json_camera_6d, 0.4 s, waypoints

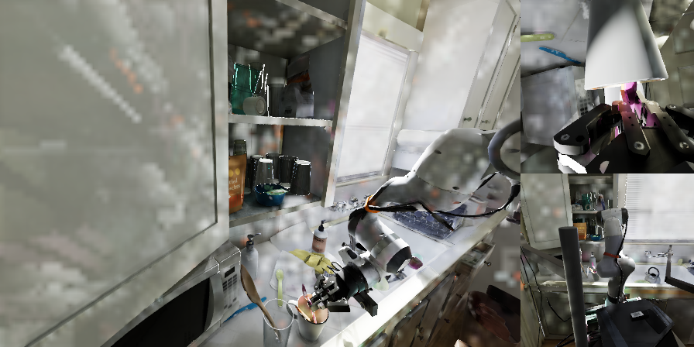R 160 398 552, -89 40 -19, 27 15 -95, 15. Camera 827, 4 -96 -27
{"arm": {"position": [0.160, 0.398, 0.552], "rotation": [0.357, 0.903, 0.240, 0.270, 0.146, -0.952], "gripper": 0.015}}

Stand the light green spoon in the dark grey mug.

{"arm": {"position": [0.154, 0.397, 0.561], "rotation": [0.324, 0.914, 0.244, 0.256, 0.164, -0.953], "gripper": 0.036}}
